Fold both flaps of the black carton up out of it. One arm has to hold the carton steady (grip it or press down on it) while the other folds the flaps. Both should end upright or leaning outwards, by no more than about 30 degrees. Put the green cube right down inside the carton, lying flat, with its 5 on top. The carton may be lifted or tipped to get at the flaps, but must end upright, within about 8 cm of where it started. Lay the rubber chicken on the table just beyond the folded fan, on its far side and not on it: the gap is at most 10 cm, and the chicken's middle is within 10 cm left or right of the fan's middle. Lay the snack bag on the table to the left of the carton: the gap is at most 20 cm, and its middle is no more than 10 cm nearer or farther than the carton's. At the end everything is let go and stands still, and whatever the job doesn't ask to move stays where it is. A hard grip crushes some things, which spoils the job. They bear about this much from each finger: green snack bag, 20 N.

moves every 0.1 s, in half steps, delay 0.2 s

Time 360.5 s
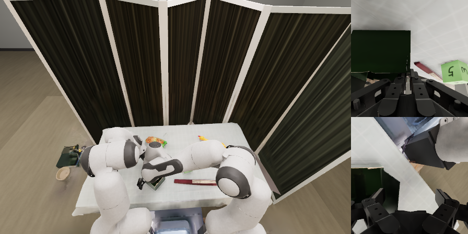C546 R452753339477593470444462427085e555632312 L468769372564561453559501580006e433638325

L498502504
R512482517503498497500 L499498502
R525462531507498494500 L500496500500500500494
R546446543513500491500 L500496500500500500524
R569434551521500483500 L500496500500500500524
R572440546522500479500 L500496500500500500524
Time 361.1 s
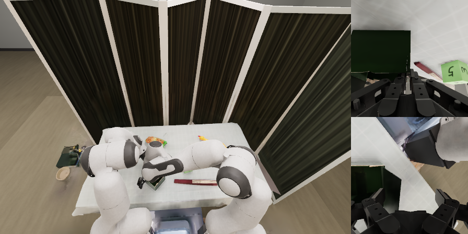C546 R452752341476592470445462426085e555631310 L468769372564561453559500580006e433638325

R588450538529494474500 L502492496498500499512
R599460529533490471500 L501492494
R605468526535488467500 L501492494
R611478526536478470500 L491478500
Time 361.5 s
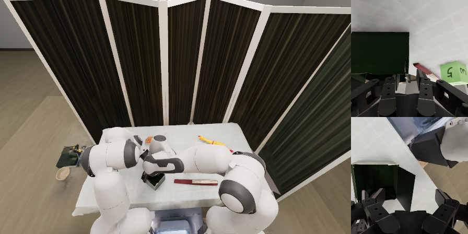C546 R461743347478594475446467423085e553627294 L468769373563562453559500581030e433638325

R607478520532468477500 L484464506
R597478513524460487500 L470450517
R591480508517456492500 L461438524
R583482505511454494500 L449430530
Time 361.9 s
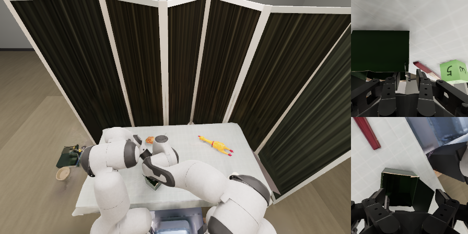C546 R475742351491599488457485411085e544626274 L467767374564560453559500581030e433638325

R580482503511452496500 L439426532
R575482499511452496500 L430448495498506505500
R573478498511454496500 L423472456497508507500
R556478497509466495500 L437488441497508507500
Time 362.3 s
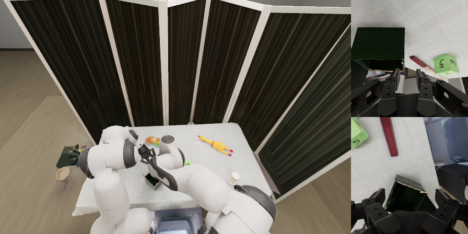C546 R485742354494599490477489403085e544626268 L462759380566560454558498581030e432637324

R558476498511466494500 L438498424497508507500
R560474499511462494500 L437500410498510505500
R554474498511468494500 L448496417498510505500
R559474500511468494500 L442494410499510506500
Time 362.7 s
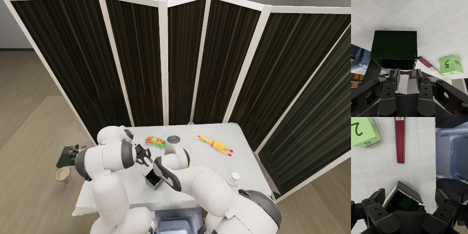C546 R493742354495599491498491400085e545626265 L454758376564560452559501581030e430636322

R559474500511466494500 L441492412499510506500
R555474501511468494500 L445492418500510504500
R556476501513468495500 L461492436500508504500
R556476503513468495500 L473490453500508504500
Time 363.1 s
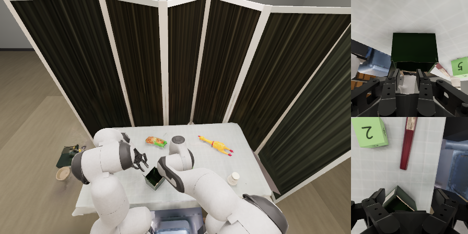C546 R500742355496600492517493402085e547626262 L446759366562560450561503579030e429634318

R554476502513468495500 L483490466500508504500
R541474501511478494500 L486490472502508505500
R535474500511480494500 L486492472502508505500
R530474501511482494500 L486492472500508504500
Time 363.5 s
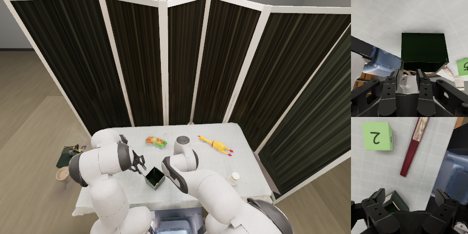C546 R507742356497600494532495405085e548626260 L444759363562560450561503579030e429633316

R530476502511482496500 L491492476501506503500
R530476502512484497500 L494494484
R530476502511484496500 L497496492
R530476501511486496500
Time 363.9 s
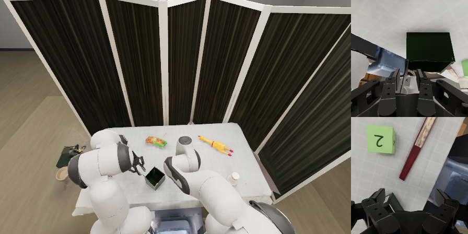C546 R510742356498600495539496408085e548626259 L443758361559561448564504577030e429633315

R527474499511488496500
R520474500511492496500 L501504503
R516474498510494498500 L501504503
R512474499508496497500 L501504503
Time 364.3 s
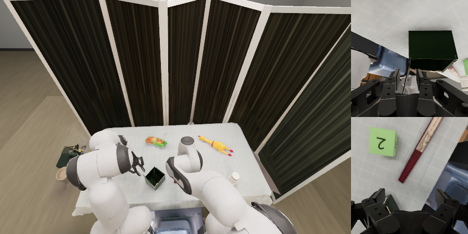C546 R513742357498600496546497411085e549626258 L443757360559562448564503577030e429632313

R510474498508498497500 L498504504
R509476500508498497500 L498504504
R509476500508498497500 L498504504
R508478497508500497500 L498504504
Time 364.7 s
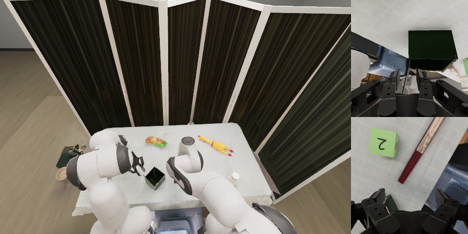C546 R513742357498600496547498412085e549626256 L443757360559562448564503577030e429632313

R506484496505500498500 L498504504
R506490496 L498504504
R504498495 L498504504
L499504502
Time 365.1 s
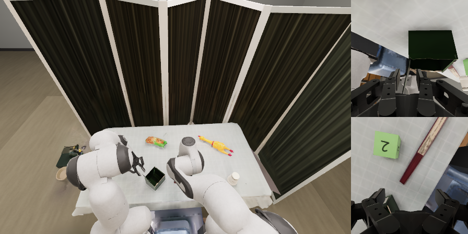C546 R514739357499600501548501412085e550627253 L443757360559562448564503577030e429632313

R501504498 L499504502
R498504499
R497502501
R495502502
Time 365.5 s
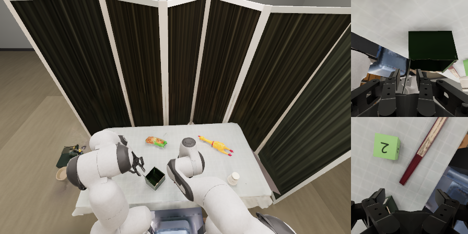C546 R515739356500600501547501412085e550628252 L443758359559562448564504577030e429632314

R495502502 L500498504
R495502502 L500498504
R494502504
R494500504
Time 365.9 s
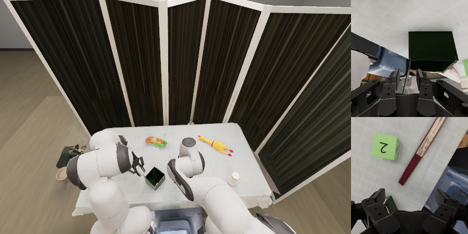C546 R515739356500600500547501412085e550628252 L443758360559562448564504577030e429632314

R494500504
R494500504
R496500505
R497500503
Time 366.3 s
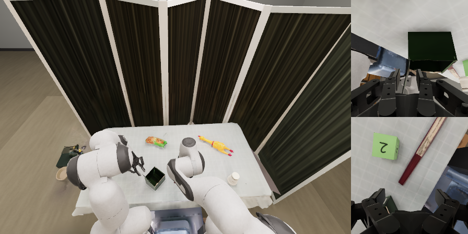C546 R514739356500600500547500412085e550627252 L443758360559562448564503577030e429632314

hold
hold
hold
hold
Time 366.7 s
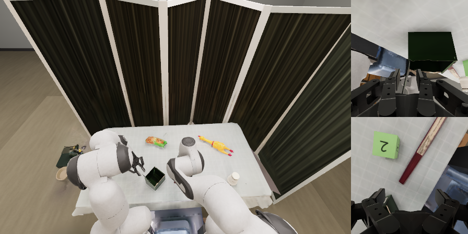C546 R514739356499600499547500412085e550627253 L443758360559562448564503577030e429632314

hold
L516514485
L529528476
L532532473
L538538469
L537536471
L538532475
